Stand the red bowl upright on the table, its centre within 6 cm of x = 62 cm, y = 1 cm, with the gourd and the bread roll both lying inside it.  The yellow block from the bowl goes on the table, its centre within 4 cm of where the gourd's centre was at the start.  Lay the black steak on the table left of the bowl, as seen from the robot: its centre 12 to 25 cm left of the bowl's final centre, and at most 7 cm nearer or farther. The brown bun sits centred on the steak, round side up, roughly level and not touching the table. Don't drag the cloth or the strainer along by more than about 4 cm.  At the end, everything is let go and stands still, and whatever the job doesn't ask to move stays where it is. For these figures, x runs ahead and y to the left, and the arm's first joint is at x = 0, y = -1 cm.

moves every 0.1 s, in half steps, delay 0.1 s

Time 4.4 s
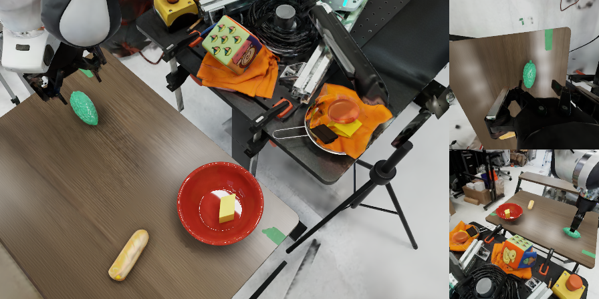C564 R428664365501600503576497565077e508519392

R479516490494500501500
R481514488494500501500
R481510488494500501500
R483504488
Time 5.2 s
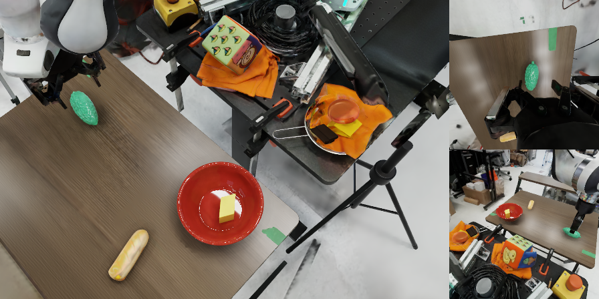C564 R427666364501600501577499564077e506521392

R492500495
R496500498
hold
hold
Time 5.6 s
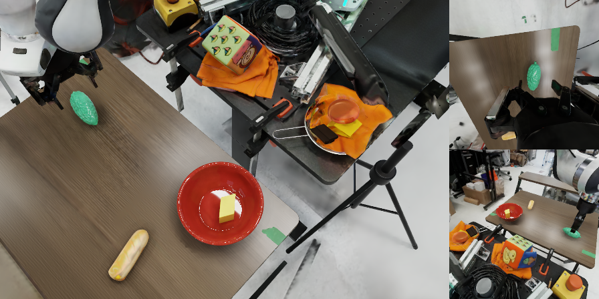C564 R425666363500600500577500564077e506521392

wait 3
R496522498502508500500
R491544493502518500500
R492560495502516500500
R496570496502512500500
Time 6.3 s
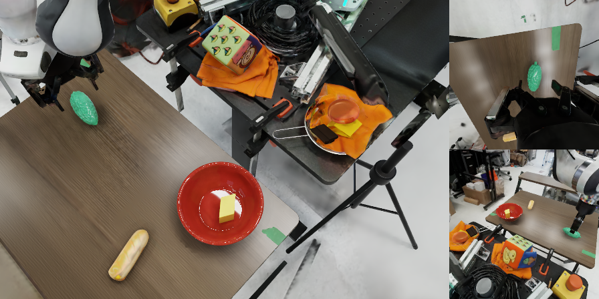C564 R425670363500600499579500561077e504523391

R498552498502508500500
R498530498502508500500
R494510497500506500500
R494498495500506500500
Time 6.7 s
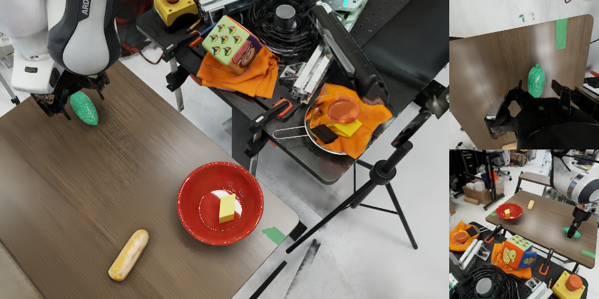C564 R425677363500600500580500561077e502528389

R496494496500506500460
R498496498500506500460
R502496498500504498460
R504498500500502498460
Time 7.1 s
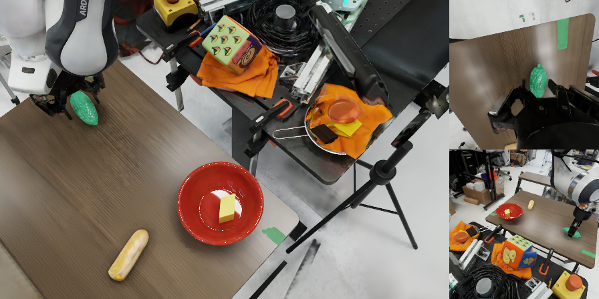C564 R424677362500600500581500559052e502528389

R504498500500502498460
R504498502500500498460
R504498502500500498460
R504498502502500498460
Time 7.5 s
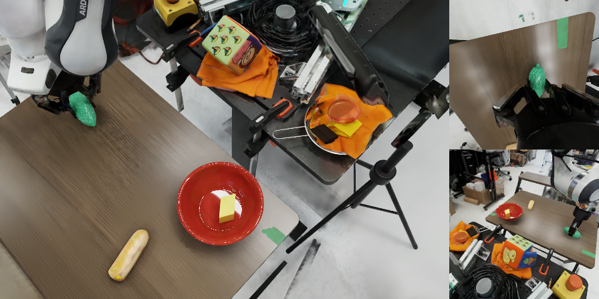C564 R424677362500600500581500558040e501528389

R504498502502498498460
R504498502
hold
hold
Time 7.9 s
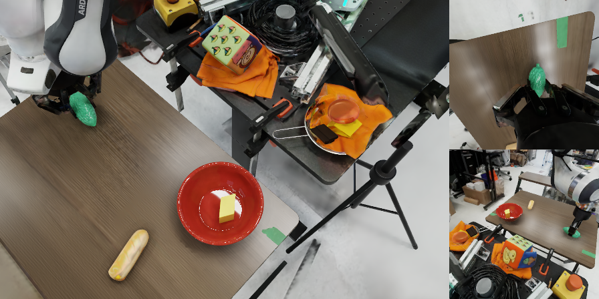C564 R425677362501600500581500558040e501528389

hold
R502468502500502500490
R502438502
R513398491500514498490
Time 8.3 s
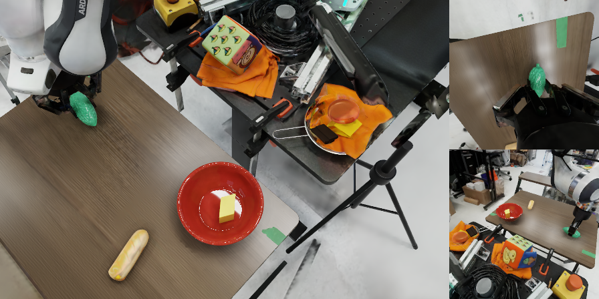C564 R425675362501600500581499558040e503526390

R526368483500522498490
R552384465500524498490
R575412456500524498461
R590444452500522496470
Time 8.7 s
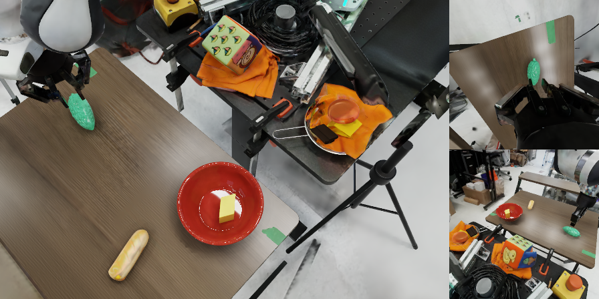C564 R427659357503600499587498549022e509519391

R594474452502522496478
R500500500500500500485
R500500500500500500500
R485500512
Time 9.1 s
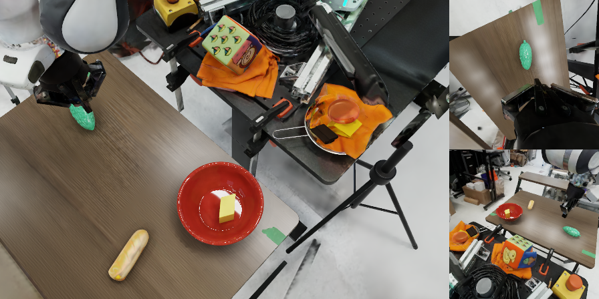C564 R435656351505600499590496544000e514515391

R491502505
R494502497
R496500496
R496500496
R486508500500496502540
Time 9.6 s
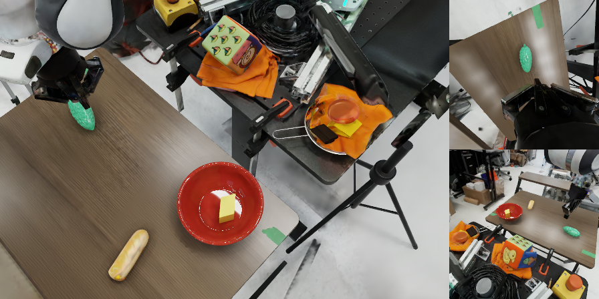C564 R435656352505600499590496543000e513515392

R475514507500494504540
R464522512500492504540
R456528517500490504540
R454534519499490506540
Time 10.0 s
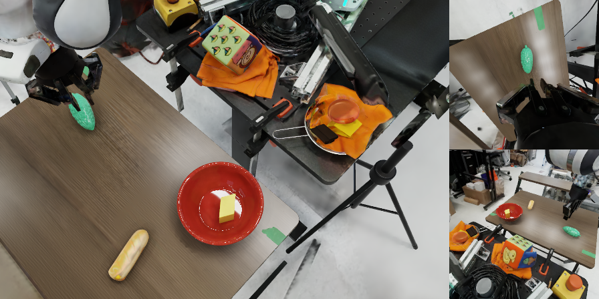C564 R432657354505600500589496545033e512516392

R454536519499490506540
R456536517499490508534
R458536516499490508524
R460538514499490508514
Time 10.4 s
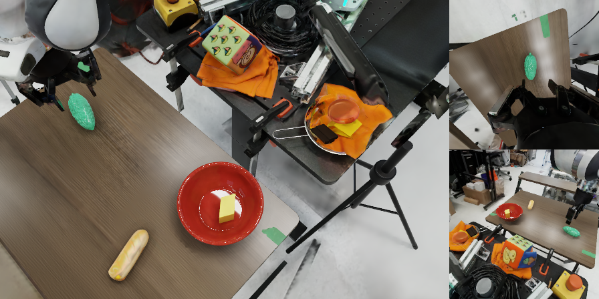C564 R428660357503600500587497549073e509519392

R464542512499490508500
R467550508499492508500
R469560507499494506500
R475566503497496506500
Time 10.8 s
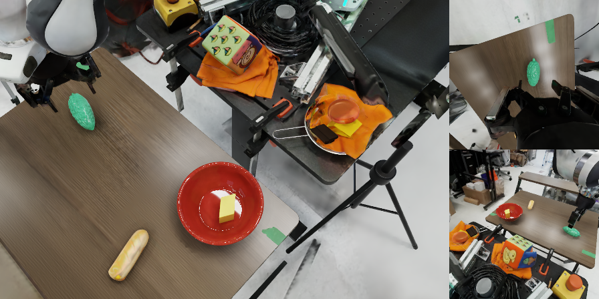C564 R425665360502600501586498551078e506522391

R478570500
R486570498
R492570499
R492552497
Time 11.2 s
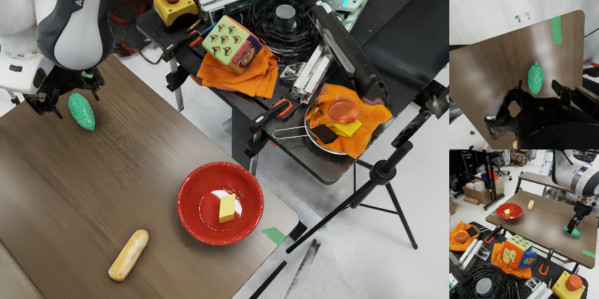C564 R425674361502600501585498552078e502527390

R488532497
R487516494
R485508494
R487506494496500504460
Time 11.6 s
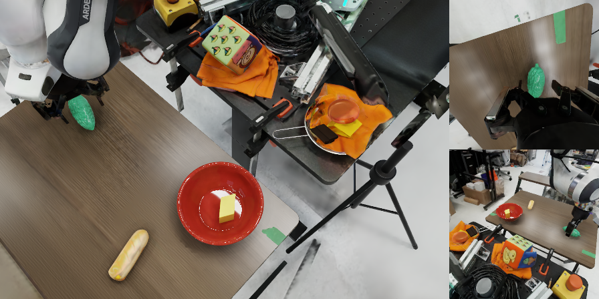C564 R425678361501600501585498552078e501529389

R489508495496500504460
R490508497498500502460
R494508497498500502460
R496506498498500502460
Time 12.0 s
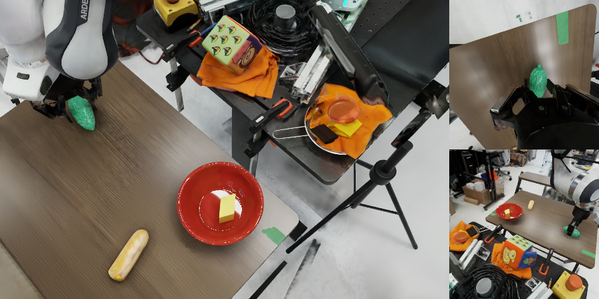C564 R424678361500600500585500552042e500530389

R498504498498500500460
R502502498500500500460
R502502500500500500460
R502502500500500500460
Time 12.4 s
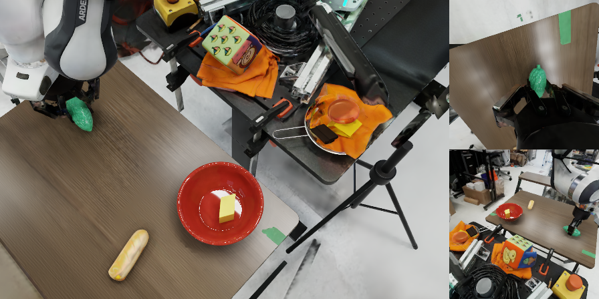C564 R423678360500600500585500552040e500530389

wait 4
R502472500500502498490
R502442500500504498490
R515400492501512494490
R528360483501520490490
R553364472501524488490
